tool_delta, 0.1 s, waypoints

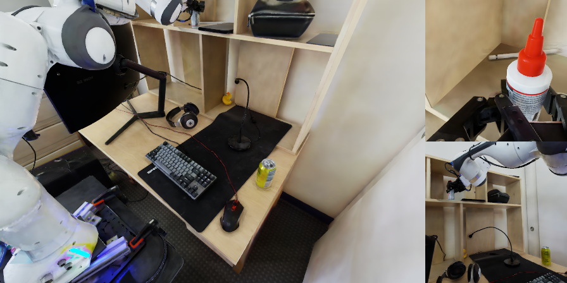R -88 74 1072, 16 37 92, 98 0 -18, 41. Camera 628, 0 65 76, 100 1 0

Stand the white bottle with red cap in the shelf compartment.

R495500501501499500537
